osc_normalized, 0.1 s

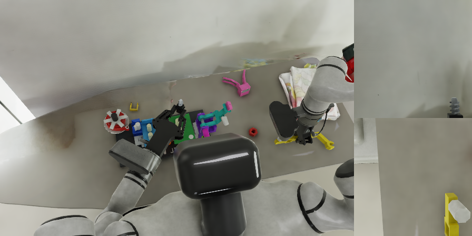R 240 -348 42, 0 -16 -99, 100 0 0, 10. L 326 4 171, 77 -64 0, -64 -77 0, 22. Camera -61 85 870, 47 -9 -88, -20 -98 0

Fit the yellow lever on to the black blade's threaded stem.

[0.002, -0.001, -0.006, 0.000, 0.000, 0.000, 1.00, 0.000, 0.000, 0.000, 0.000, 0.000, 0.000, 1.00]
